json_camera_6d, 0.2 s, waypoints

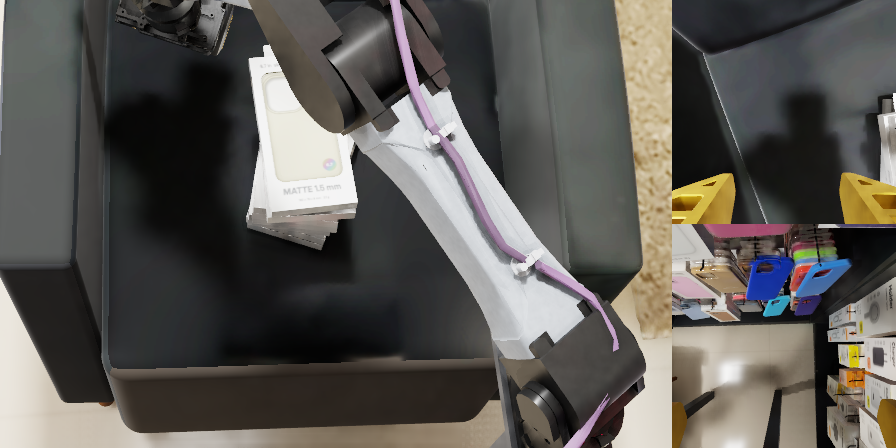R 515 457 529, 39 31 86, 8 92 -37, 93. L -157 -208 1228, -2 0 100, 95 31 2, 48. Camera 1236, 8 -39 -92
{"right": {"position": [0.515, 0.457, 0.529], "rotation": [0.916, -0.219, -0.337, 0.083, 0.924, -0.374], "gripper": 0.093}, "left": {"position": [-0.157, -0.208, 1.228], "rotation": [0.315, -0.949, 0.009, 0.949, 0.315, 0.023], "gripper": 0.048}}

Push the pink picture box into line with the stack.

{"right": {"position": [0.514, 0.456, 0.529], "rotation": [0.916, -0.219, -0.337, 0.083, 0.924, -0.374], "gripper": 0.093}, "left": {"position": [-0.155, -0.175, 1.279], "rotation": [0.310, -0.950, 0.027, 0.951, 0.310, -0.013], "gripper": 0.049}}
